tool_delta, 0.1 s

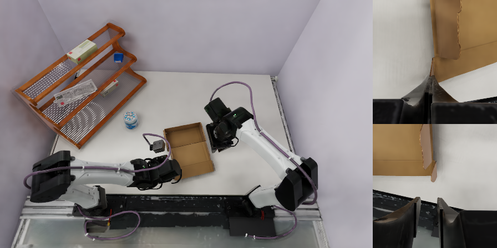R 156 816 384, -11 97 21, 97 5 24, 24. L -25 910 317, 27 76 59, 92 -39 9, 0. Camera 969, 4 85 52, 100 -5 0

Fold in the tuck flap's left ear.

R500500500500500500501 L507506492512489500499
